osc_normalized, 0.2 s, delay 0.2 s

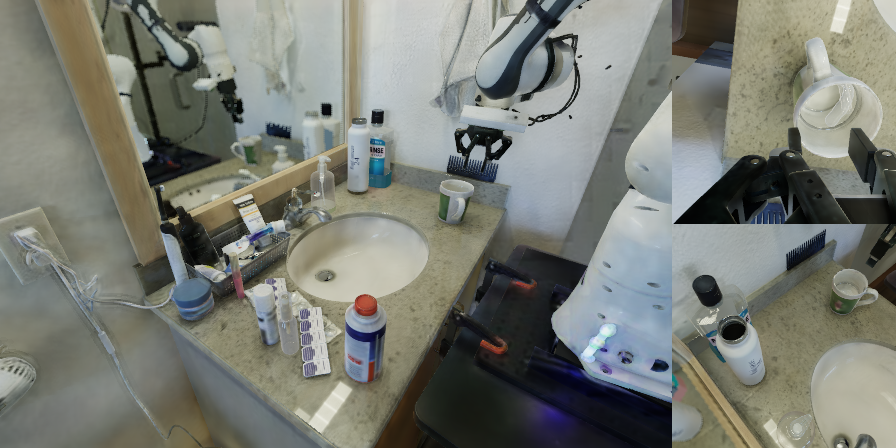R 347 -296 184, 11 -12 -99, 96 27 7, 40. Camera 93 582 499, 56 -66 -51, -77 -64 -1

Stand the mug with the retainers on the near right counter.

[-0.004, -0.001, -0.005, 0.000, 0.000, 0.000, 0.09]
